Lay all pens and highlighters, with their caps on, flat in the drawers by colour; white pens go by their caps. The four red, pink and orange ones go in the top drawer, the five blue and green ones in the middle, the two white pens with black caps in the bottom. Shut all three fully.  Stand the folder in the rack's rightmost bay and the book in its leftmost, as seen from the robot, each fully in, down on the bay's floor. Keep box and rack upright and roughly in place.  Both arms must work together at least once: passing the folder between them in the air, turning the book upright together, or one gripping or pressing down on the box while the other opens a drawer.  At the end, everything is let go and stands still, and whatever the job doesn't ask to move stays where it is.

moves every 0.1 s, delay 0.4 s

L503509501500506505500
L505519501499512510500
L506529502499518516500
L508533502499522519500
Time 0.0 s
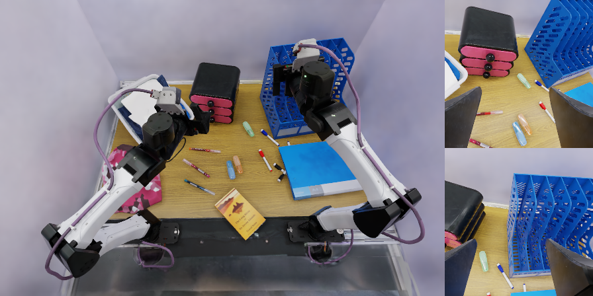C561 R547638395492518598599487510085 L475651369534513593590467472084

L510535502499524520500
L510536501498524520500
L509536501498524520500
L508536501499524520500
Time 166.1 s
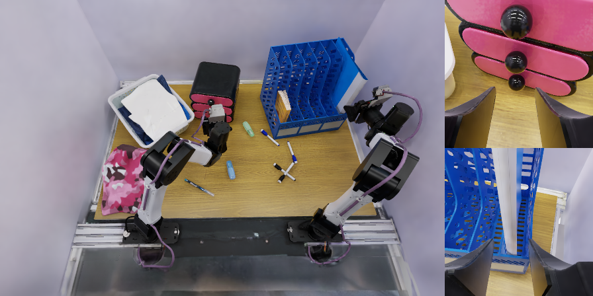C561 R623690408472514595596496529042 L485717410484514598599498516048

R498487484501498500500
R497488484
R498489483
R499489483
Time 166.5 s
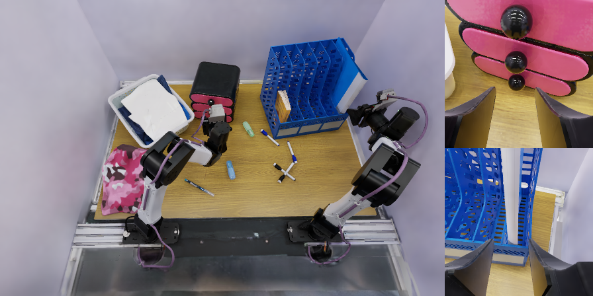C561 R624690403472514595596497528042 L485717410484514598599498516048

R499489484501499501500
R497490487
R496490490
R496489492
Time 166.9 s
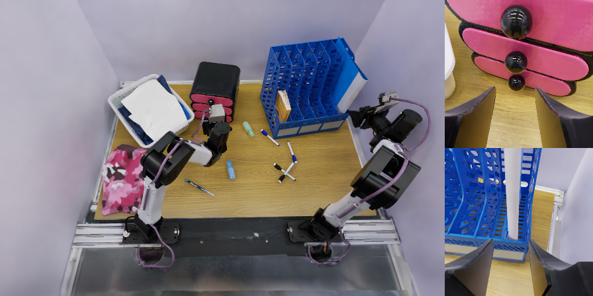C561 R625690401473514595596496528042 L485717410484514598599498516048

R496488493
R496488493
R496488493
R496490493
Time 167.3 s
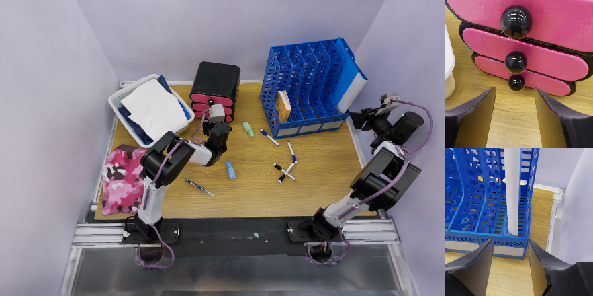C561 R626690399473514595596497528042 L485717410484514598599498516048

R497495495
R498501497
R499505499498500502500
R500505500
R501503500
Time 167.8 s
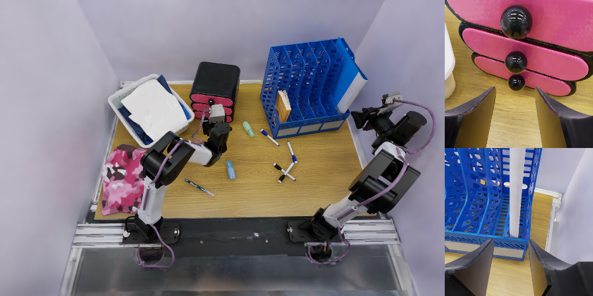C561 R625686398472512595596494529042 L485717410484514598599498516048

R501502501
hold
hold
hold
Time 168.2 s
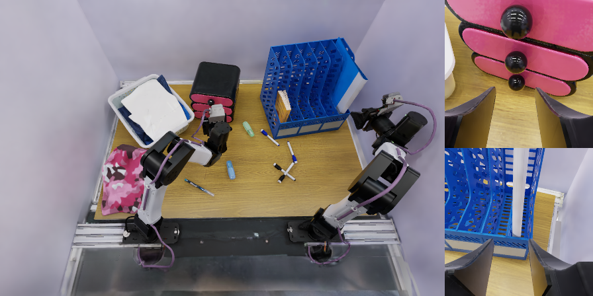C561 R624686397471513595595496529042 L485717410484514598599498516049

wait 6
L499500511
L499501521499502500500
L497502527
L493511526497501502500
L490522520494499505500
L491526515493499506500
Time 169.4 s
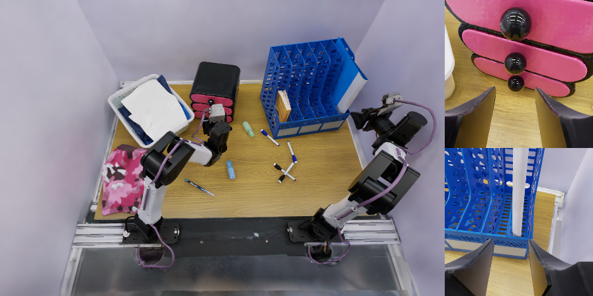C561 R624686397471513595596496529042 L485715411484513598599497516049

L497524507493496506500
L501522502494493505500
L505521498494492505500
L509521495495491504500
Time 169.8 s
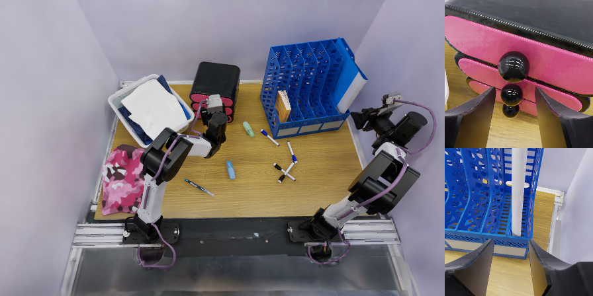C561 R625687397472513595596496529042 L484711419484510598598492517049

L513520492495492504500
L516520492495492503500
L516520492495492502500
L517520491495493502500
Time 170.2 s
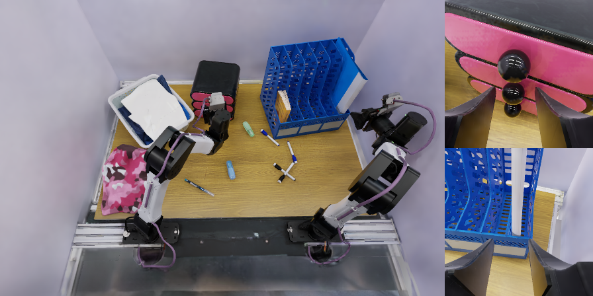C561 R625687397472513595596497529042 L485712421478512597597495523049

L523519492496496501500
L528518492497498501500
L523519493496500501500
L513520494496500502500
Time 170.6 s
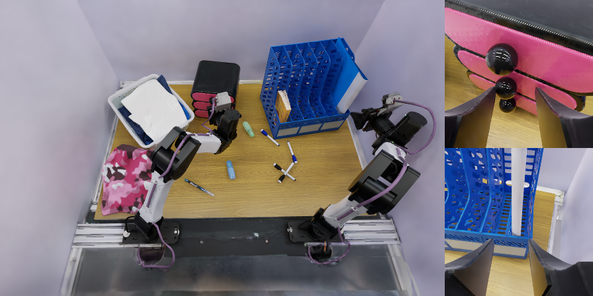C561 R625687397472513595596497529042 L489712421470512595595496530049

L494519497496499502500
L483518500497499502500
L478518496497498502500
L474519491496497503500
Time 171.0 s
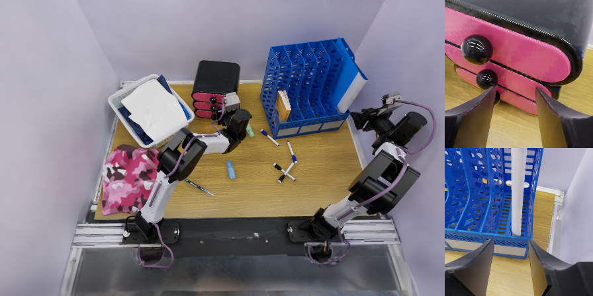C561 R625687397472513595596497529042 L497711420470511595595494530049

L479518484496497503500
L488511480497498502500
L494503479
L495500480
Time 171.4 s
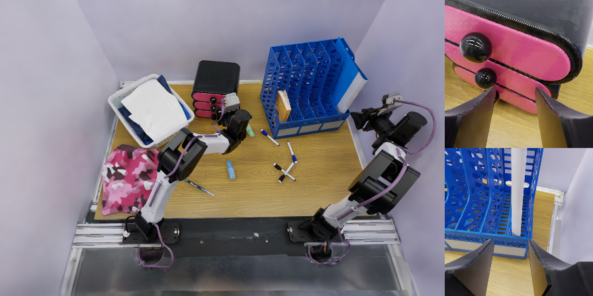C561 R625687397472513595596496529042 L496713420470512595595494531049

L497500482
L498503483
L497505483
L496506482498499501500
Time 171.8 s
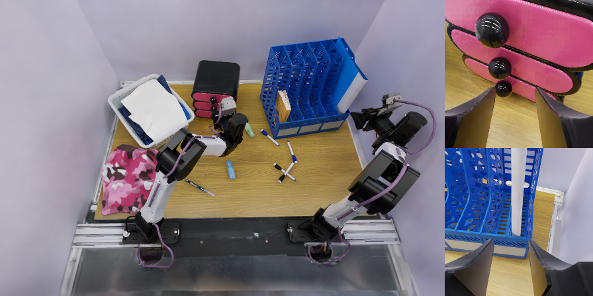C561 R625687397472513595596496529042 L492716417469514594595497532049

L497505481
L497503482
L495503485
L493505487498498502500
